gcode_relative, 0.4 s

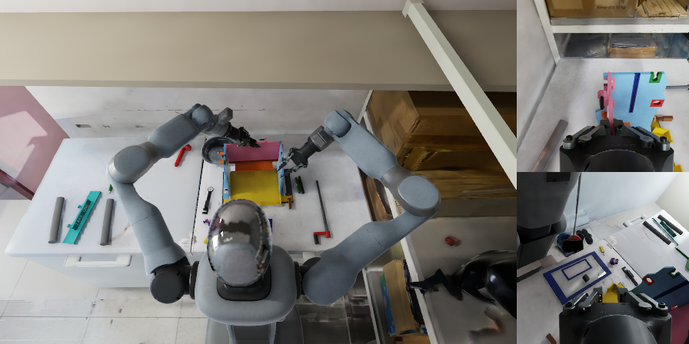R 417 -117 292, -26 67 -69, 65 65 39, 22. L 597 -32 248, 7 -74 -67, -100 -6 -4, 6. Camera -174 -43 1177, 56 1 -83, 1 -100 -1

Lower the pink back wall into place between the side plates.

T1 G91 G1 X0.0 Y0.0 Z0.0 A0.0 B0.0 C0.0 S23.5
T2 G91 G1 X-5.4 Y-1.6 Z12.0 A-0.9 B-0.4 C-0.2 S0.0
